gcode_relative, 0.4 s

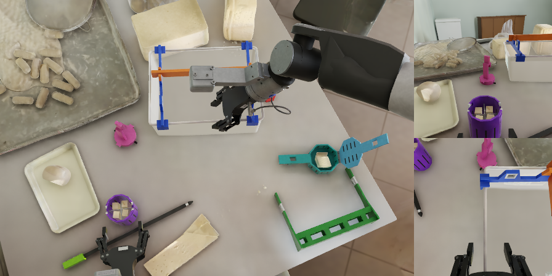R 496 -126 124, 16 47 -87, 94 -34 -1, 46. L 347 160 47, 92 -23 -31, -24 -97 0, 70. Camera 181 27 968, 30 -12 -94, -38 -93 0

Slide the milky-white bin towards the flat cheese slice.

T1 G91 G1 X-1.7 Y4.3 Z-2.8 A0.0 B0.0 C0.0 S47.7
T2 G91 G1 X0.0 Y0.0 Z0.0 A0.0 B0.0 C0.0 S70.3
